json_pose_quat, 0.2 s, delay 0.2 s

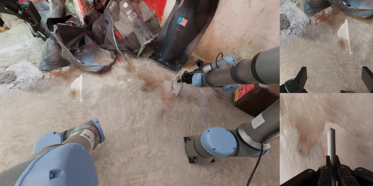R 429 -316 82, 16 68 -72, -13 -71 -69, 7. L 324 388 513, 25 27 -93, 10 -96 -25, 87. Camera -110 6 749, 56 -5 -83, -4 -100 3
{"right": {"position": [0.429, -0.316, 0.082], "rotation": [0.371, -0.923, 0.090, -0.051], "gripper": 0.007}, "left": {"position": [0.324, 0.388, 0.513], "rotation": [0.134, -0.982, -0.031, -0.133], "gripper": 0.087}}

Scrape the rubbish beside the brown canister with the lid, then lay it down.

{"right": {"position": [0.411, -0.297, 0.084], "rotation": [0.406, -0.907, 0.109, -0.038], "gripper": 0.000}, "left": {"rotation": [0.134, -0.981, -0.031, -0.134], "gripper": 0.088}}
